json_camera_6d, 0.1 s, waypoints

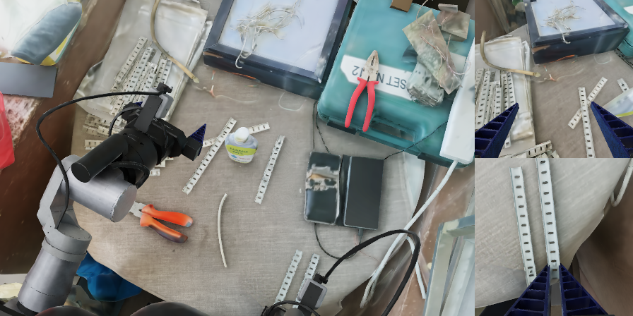R 112 330 966, 12 3 99, 88 46 -12, 14. L -114 -90 965, 43 -52 74, 85 50 -14, 103. Camera 1037, 0 -25 -97
{"right": {"position": [0.112, 0.330, 0.966], "rotation": [0.456, -0.889, -0.030, 0.882, 0.456, -0.117], "gripper": 0.014}, "left": {"position": [-0.114, -0.090, 0.965], "rotation": [0.300, -0.692, -0.656, 0.851, 0.504, -0.143], "gripper": 0.103}}

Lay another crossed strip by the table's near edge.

{"right": {"position": [0.109, 0.337, 0.970], "rotation": [0.455, -0.890, -0.015, 0.883, 0.454, -0.119], "gripper": 0.000}, "left": {"position": [-0.114, -0.090, 0.965], "rotation": [0.300, -0.692, -0.656, 0.851, 0.504, -0.143], "gripper": 0.103}}
